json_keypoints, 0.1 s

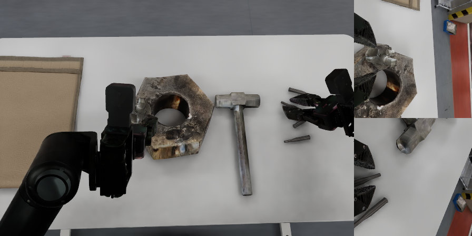R 581 -360 14, 54 46 -71, 65 -76 0, 31. L 479 72 157, 70 -7 -71, -9 -100 1, 45. Camera 149 -4 864, 42 -3 -91, -2 -100 2
{"right": {"points": [516.5, -415.2, 98.6, 564.3, -340.5, 13.9, 597.3, -378.8, 13.9]}, "left": {"points": [394.2, 80.4, 241.5, 475.7, 39.8, 156.9, 481.6, 104.9, 156.5]}}

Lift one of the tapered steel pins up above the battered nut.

{"right": {"points": [518.5, -413.5, 91.5, 567.8, -340.5, 6.8, 597.9, -375.6, 6.7]}, "left": {"points": [394.2, 80.3, 241.6, 475.7, 39.2, 157.0, 481.6, 105.4, 156.7]}}
